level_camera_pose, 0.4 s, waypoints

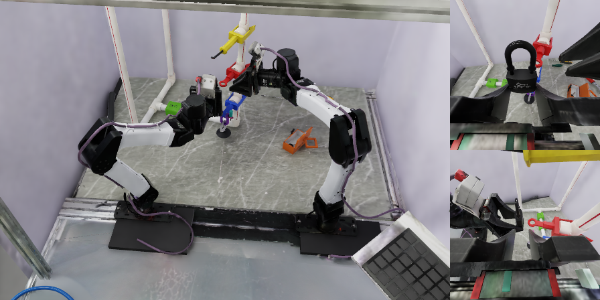R 25 833 1059, -95 11 29, 30 3 95, 33. L -52 896 1068, 24 0 97, 97 0 -24, 53. Camera 1165, -1 74 68, 100 1 0
R506708515405511529530503595033 L487724517524500597597500476053

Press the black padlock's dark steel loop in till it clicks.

R500703515403501523523500597032 L487724517524500597597500476011
